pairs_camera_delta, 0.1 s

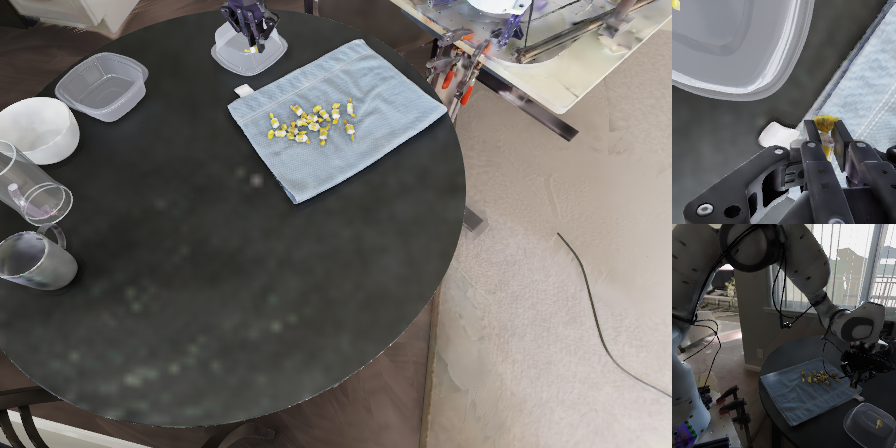R -180 -407 862, 1 44 90, 92 34 -18, 16. Camera 695, 0 -45 -89

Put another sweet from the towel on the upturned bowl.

position x=-4 y=-33 z=+16 rotation rx=-0.9 ry=-0.4 rz=+0.8 grip=-16
